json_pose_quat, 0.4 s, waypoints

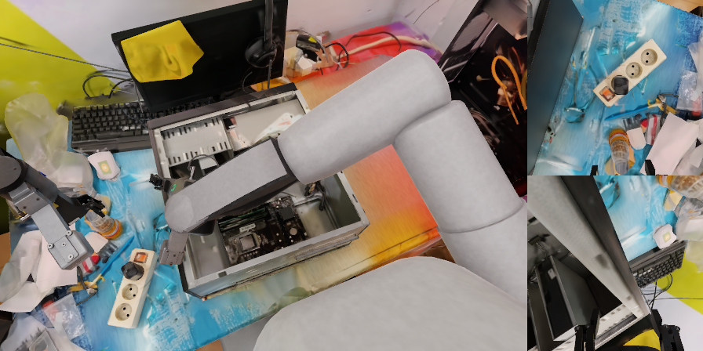R 478 144 209, 67 18 -72, 32 81 49, 62. L 443 337 228, -1 1 -100, -34 94 1, 59. Camera 119 68 832, 42 -18 -89, -39 -92 0
{"right": {"position": [0.478, 0.144, 0.209], "rotation": [0.322, 0.244, 0.895, 0.187], "gripper": 0.062}, "left": {"position": [0.443, 0.337, 0.228], "rotation": [0.005, 0.174, -0.985, -0.004], "gripper": 0.059}}

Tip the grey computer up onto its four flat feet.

{"right": {"position": [0.488, 0.156, 0.208], "rotation": [0.331, 0.271, 0.890, 0.159]}, "left": {"rotation": [0.006, 0.174, -0.985, -0.003], "gripper": 0.060}}
